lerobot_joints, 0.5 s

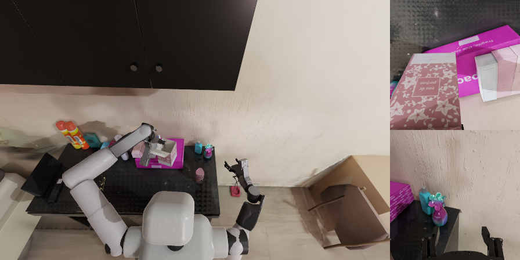R joints -5 9 33 -125 -2 46 51, 465 -313 212, 92 28 -28, 29 -96 -1, 70. L joints -124 39 108 -87 18 -56 -57, 526 140 320, 46 -12 -88, 30 95 3, 3. Camera -107 -45 1167, 66 -2 -75, 0 -100 3
{"right_j1.pos": -4.7, "right_j2.pos": 9.5, "right_j3.pos": 33.1, "right_j4.pos": -125.3, "right_j5.pos": -1.8, "right_j6.pos": 46.3, "right_j7.pos": 50.6, "right_grip.pos": 100, "left_j1.pos": -124.1, "left_j2.pos": 39.3, "left_j3.pos": 108.2, "left_j4.pos": -87.4, "left_j5.pos": 18.2, "left_j6.pos": -56.3, "left_j7.pos": -56.9, "left_grip.pos": 4}

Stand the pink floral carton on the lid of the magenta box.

{"right_j1.pos": -4.7, "right_j2.pos": 9.5, "right_j3.pos": 33.1, "right_j4.pos": -125.3, "right_j5.pos": -1.8, "right_j6.pos": 46.3, "right_j7.pos": 50.6, "right_grip.pos": 100, "left_j1.pos": -117.4, "left_j2.pos": 33.4, "left_j3.pos": 107.6, "left_j4.pos": -73.3, "left_j5.pos": 27.6, "left_j6.pos": -60.5, "left_j7.pos": -47.0, "left_grip.pos": 0}
